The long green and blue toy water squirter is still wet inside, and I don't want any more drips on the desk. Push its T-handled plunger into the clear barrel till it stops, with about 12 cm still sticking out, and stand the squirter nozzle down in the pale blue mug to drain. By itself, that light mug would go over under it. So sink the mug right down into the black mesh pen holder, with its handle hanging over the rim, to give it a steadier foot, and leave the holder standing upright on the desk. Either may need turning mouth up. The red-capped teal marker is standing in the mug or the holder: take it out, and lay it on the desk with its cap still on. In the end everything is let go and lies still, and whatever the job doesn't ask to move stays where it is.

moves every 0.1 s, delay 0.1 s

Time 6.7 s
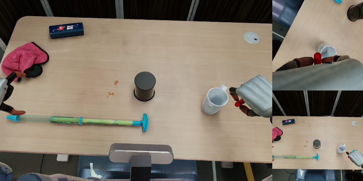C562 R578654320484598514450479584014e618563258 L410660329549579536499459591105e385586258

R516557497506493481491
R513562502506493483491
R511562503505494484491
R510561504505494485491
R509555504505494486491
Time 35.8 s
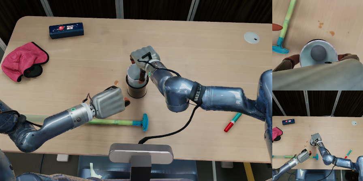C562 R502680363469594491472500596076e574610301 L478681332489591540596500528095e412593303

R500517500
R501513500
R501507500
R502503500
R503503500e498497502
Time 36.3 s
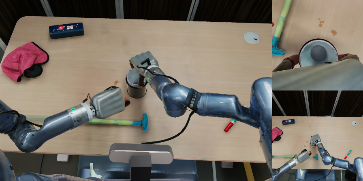C562 R501686363468594491471499596076e572614299 L478681332489591540596500528095e412593303

R503503500e498497502
R503503500
R503502500
R503502500
R503503500
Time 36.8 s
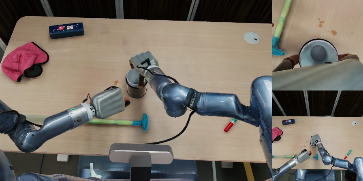C562 R501686363468594491471499596076e572613300 L478681332489591540596500528095e412593303

R503502500500501499525
R503501500500501499525
R502501500500500499516
R500500500500500500505
hold
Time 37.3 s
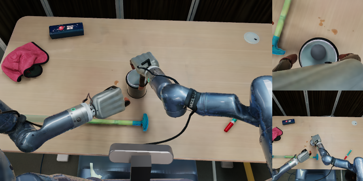C562 R502687362469595491472500596088e572613300 L478681332489591540596500528095e412593303

hold
hold
hold
R501490501 L501502499498496498500
R502481501 L501504499496492496500
R511472500 L503507498493487493492
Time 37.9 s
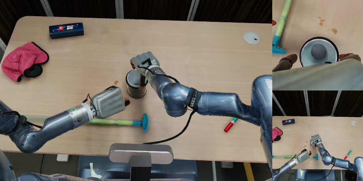C562 R503684362469595491472500596088e574612300 L478682332489592538595499531095e411594302

R520469498 L504509497491484490492
R540482494 L505510495490481488489
R553495489 L504511495489479487492
R558502485 L505512494488478486489
R554500486 L505513495487478487492
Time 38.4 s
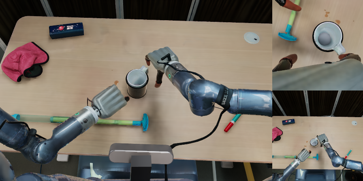C562 R519675359469595492472499596088e590604296 L479686331497598519579490561083e411605297

R546500487 L506512495487478487490
R541501489e530485478 L506511495488477486493
R531501490e522487482 L505512495488477486490
R527501492 L505512495488478487493
R517500493 L505512496488478487490
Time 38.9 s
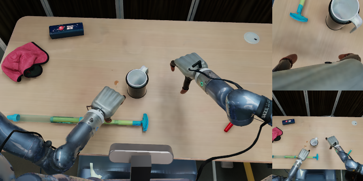C562 R540675353469595492473499596088e606599285 L481693329517598499546493588062e413617290

R511500495 L505512495488478487493
R504499497 L504510496489481489492
R501499499 L504509496491483490495
L502507498493486492500
L502507498494489493500
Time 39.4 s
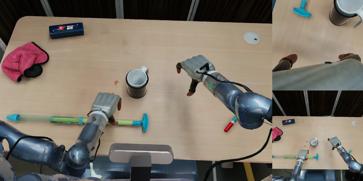C562 R544676351469595491473500596088e609598281 L483698327538592490513505599045e416626284

L501504499496492495495
L501503499497495497495
L500501500499497499500
hold
Le501498504
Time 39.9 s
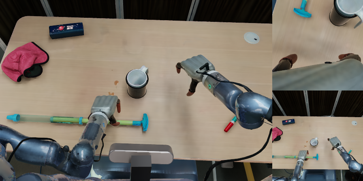C562 R544675351469595491472500596088e609598281 L484699326545589490503510599040e418628282

Le501498505
hold
hold
hold
hold
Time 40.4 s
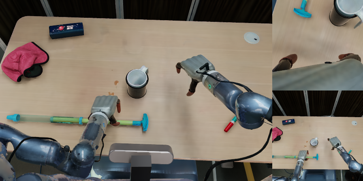C562 R544675351469595491472500596088e609598281 L484699326545589490503510599040e418628282

hold
hold
hold
L505509498
L510518496
L516522494
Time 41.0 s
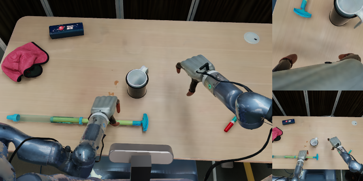C562 R544675351469595491472500596088e609598281 L484702326544589490502510600040e420629282

L516522495499501499500
L512517496e514505503
L509512497e512502505
L505506499500501500463
L504501499500501500463
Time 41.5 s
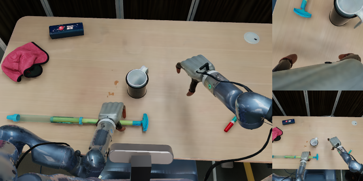C562 R544675351469595491472500596088e609598281 L488710324545589489503510599028e426632282

L503500499500500500490
L502500499500500500490
L502500499500500500490
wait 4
L500489500
L500479501
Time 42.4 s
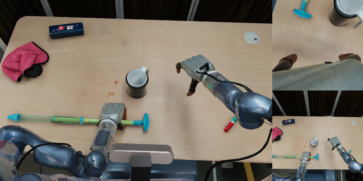C562 R544675351469595491472500596088e609598281 L489710324545589489503511599015e426632283

L501466508500500497490
L503459513499501495490
L505449520499502492490e481471524
L507444524499502490490e479466525
L508441527500503489490
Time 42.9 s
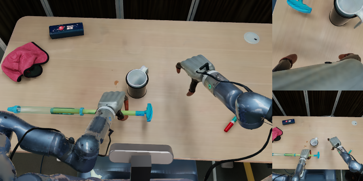C562 R544675351469595491472500596088e609598281 L492691328552584485506513599015e420623289

L508441526499503489490
L507442526499503490490
L508441526500503490490
L508441526500503490490
L508440526499502490490
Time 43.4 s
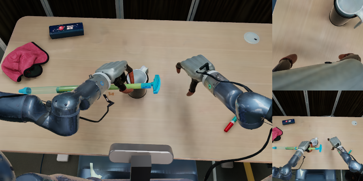C562 R544675351469595491472500596088e609598281 L497662340567571480514515598016e411604298

L508440526499502490490
L509440526500503490490
L508440527500503490490e493447500
L508439527500502489490e496448498
L508439525500502489490
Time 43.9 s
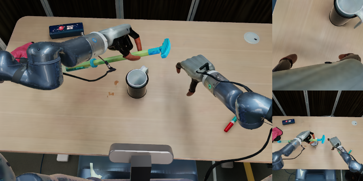C562 R544675351469595491472500596088e609598281 L503633352578556473522516596016e406581300

L510439523499503488490
L513438517499503485490
L516436512499503483490
L520439502497505480490
L522440496497505477490
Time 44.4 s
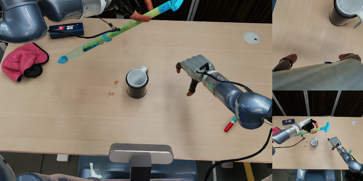C562 R544675351469595491472500596088e609598281 L510603359588533466532513594016e406564298

L523445489496505476490
L524449484496506476490e499508502
L522457484496505478490e499519506
L519463485497505481490
L515472487498504485490
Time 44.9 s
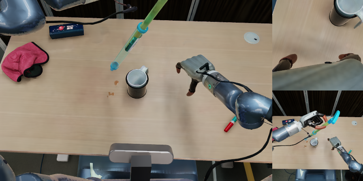C562 R544675351469595491472500596088e609598281 L522577353590493457544505590016e406566299

L513476490498503487490
L509485493498502491490
L506489495498502494490
L502495498499501497490
L501497499
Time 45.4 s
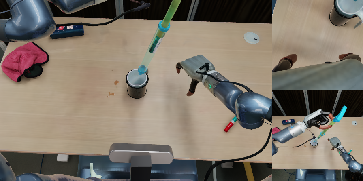C562 R544675351469595491472500596088e609598281 L527568349585477453548500588016e408577302

L500498500
hold
hold
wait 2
L498509501499500501490
L497519501
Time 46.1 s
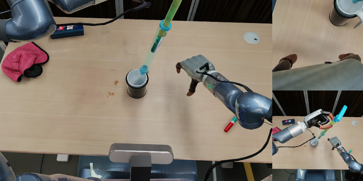C562 R544675351469595491472500596088e609598281 L527568349585476453549500587016e408579302

L493534504499499501490
L492542504
L491546505
L491545505
L492538504
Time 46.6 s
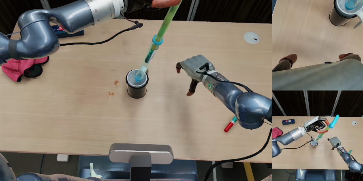C562 R544675351469595491472500596088e609598281 L524586351586477453548501588016e406588300

L493532503
L495526502
L495524503
L494527503
L493532503
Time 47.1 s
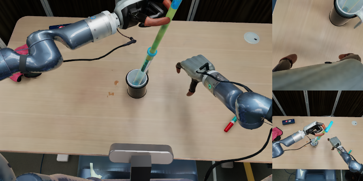C562 R544675351469595491472500596088e609598281 L521601352585476453548501588016e406594298

L492540504
L492544504
L492546504e507523496
L492545504e508525496
L493540504
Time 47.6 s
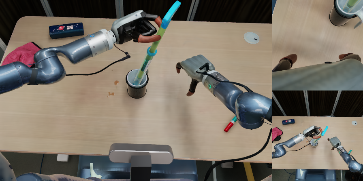C562 R544675351469595491472500596089e609598281 L517619355585476453548501588016e408601298

L494533503
L496525502
L498520500
L499515500
L499513500
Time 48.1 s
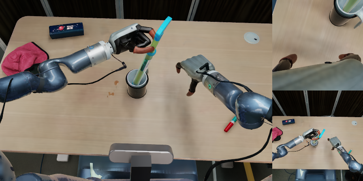C562 R544675351469595491472500596089e609598281 L514632356586476454548501588016e412608297

L500508499
L501507499
L501507499
L500507499
L500507499
L500507499
L500506499
L500506500
L506507496500500505490
L513508493502500507490
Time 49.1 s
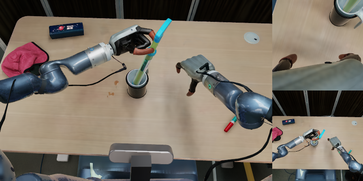C562 R544675351469595491472500596089e609598281 L515633356585476453548500588016e413609297

L516508492503499508490
L518508491503499509490
L517508491502499507490
L514507492502499505490
L510505495501499504490
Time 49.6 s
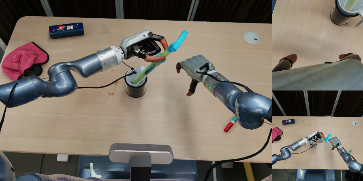C562 R544675351469595491472500596089e609598281 L523637351588492452548501588016e413611296

L507503497501500503490
L503501499500500501540
L501501500500500500540
L501500500500500500524
L501499499500500500506
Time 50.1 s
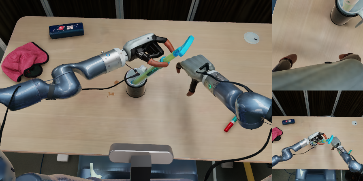C562 R544675351469595491472500596089e609598281 L525639350588495453547502588041e414614295

L501498499
L501497500
hold
L492500504
L483501508
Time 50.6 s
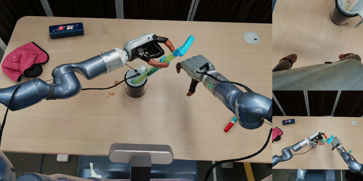C562 R544675351469595491472500596089e609598281 L525638350588495453548502588042e414613295

L471501516
L465499519
L463495520
L465491518
L471489515e494484503
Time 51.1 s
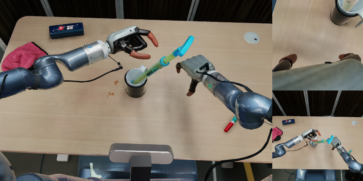C562 R544675351469595491472500596089e609598281 L510637358588494453547503588042e410603298

L477490513e496489501
L484493509
L489495507
L496498502
hold
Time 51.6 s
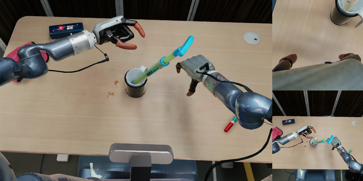C562 R544675351469595491472500596089e609598281 L501634363588495453547502588042e408598299

hold
hold
hold
hold
hold
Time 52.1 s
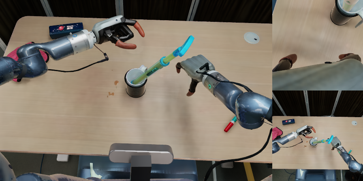C562 R544675351469595491472500596089e609598281 L501633363588495453547502588042e408598299

hold
hold
hold
hold
hold
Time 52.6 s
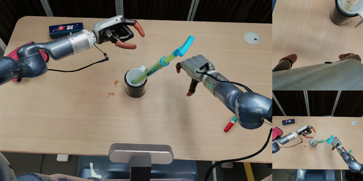C562 R544675351469595491472500596089e609598281 L501633363588495453547502588042e408598299

hold
hold
hold
hold
hold
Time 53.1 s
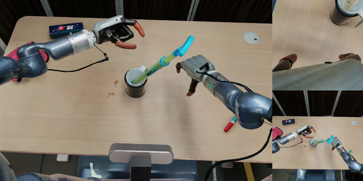C562 R544675351469595491472500596089e609598281 L501633363588495453547502588042e408598299

done
